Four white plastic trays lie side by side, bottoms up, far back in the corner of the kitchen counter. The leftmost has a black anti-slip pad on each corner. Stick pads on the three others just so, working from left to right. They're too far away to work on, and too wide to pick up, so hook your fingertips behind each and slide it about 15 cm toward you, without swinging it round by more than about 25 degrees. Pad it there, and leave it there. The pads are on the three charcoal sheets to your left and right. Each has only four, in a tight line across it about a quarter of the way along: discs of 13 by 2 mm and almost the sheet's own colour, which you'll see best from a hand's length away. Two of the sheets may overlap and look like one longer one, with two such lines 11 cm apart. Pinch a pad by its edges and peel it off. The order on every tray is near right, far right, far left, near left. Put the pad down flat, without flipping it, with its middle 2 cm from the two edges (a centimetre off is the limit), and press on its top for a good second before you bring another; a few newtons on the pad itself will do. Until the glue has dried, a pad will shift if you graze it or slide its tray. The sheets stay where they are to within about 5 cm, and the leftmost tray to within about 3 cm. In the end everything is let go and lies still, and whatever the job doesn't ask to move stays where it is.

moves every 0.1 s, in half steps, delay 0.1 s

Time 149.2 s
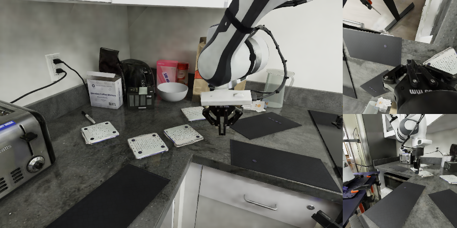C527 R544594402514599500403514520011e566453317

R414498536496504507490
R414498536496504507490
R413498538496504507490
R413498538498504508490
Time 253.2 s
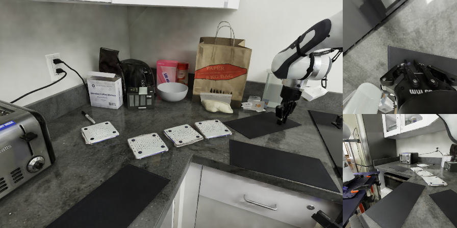C527 R627609449500600499418499442028e609490344

R498492512
R500492508
R497492503
R498494499
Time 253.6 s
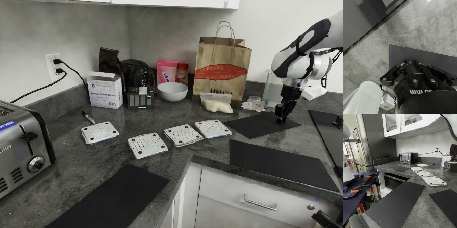C527 R628609451499600500418500442028e609491344

R499498496
R500498494
R502498494
R500498494
R500498494
R499498496
R499498496
R499498496
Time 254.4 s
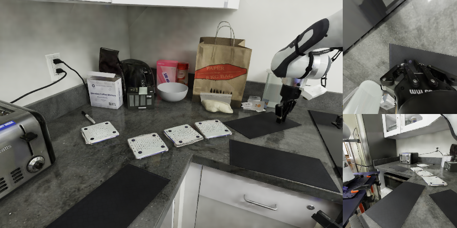C527 R628609451500600500419500442028e609491345

R499498498
hold
R499504498
R498512499
R498516499
R498520499
R498518499
R498516501
R499514502502500501472
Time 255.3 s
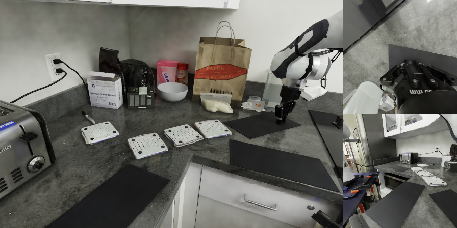C527 R627609450500600499419499442028e609491345

R499514502502500501472
R498514501502500501475
R496514501502500501485
R496514501502500501489
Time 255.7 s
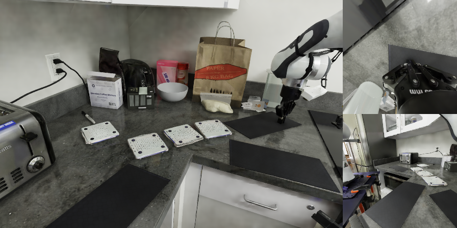C527 R628609450500600500418500442011e609491345

R496514501502500501489
R496514501502500501489
R496514501
R496514501
R496514501
R496514501
R494508498503500497490
R495502496506500494490
R492498491510500486490
R492496485515500479490
R492494485518502474490
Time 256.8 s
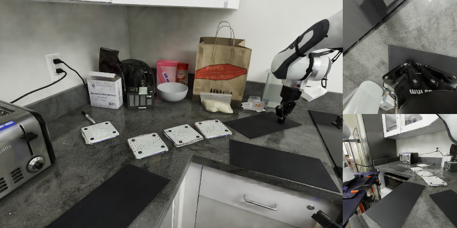C527 R628609450503600503419504442011e607489344

R492492485519502472490
R492492485517502472490
R492492485516502474490
R492484485515502477490
